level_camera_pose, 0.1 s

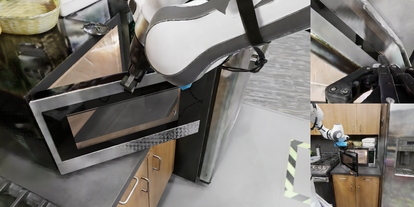R -61 412 470, -36 92 18, -39 3 -92, 0. Camera 705, 0 70 72, 100 0 0
R485603368464592518461503408000

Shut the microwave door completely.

R476603380461591516461500408000
